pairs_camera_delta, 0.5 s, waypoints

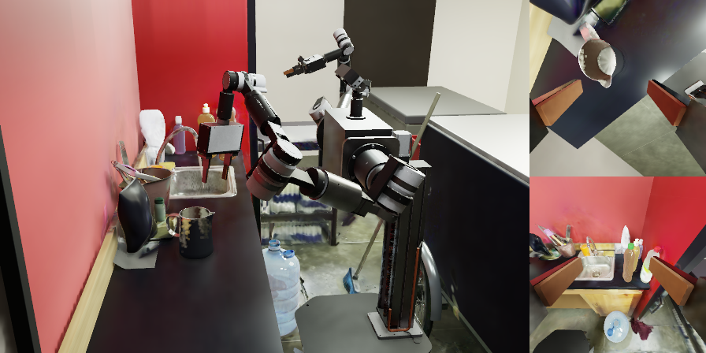R 104 -462 2314, -93 37 1, -12 -33 94, 74. L -151 1 1554, -17 94 28, 66 -11 74, 74. Camera 774, 0 -94 -34

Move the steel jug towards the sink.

L: position x=-20 y=+44 z=+26 rotation rx=+3.6 ry=-1.0 rz=-10.6
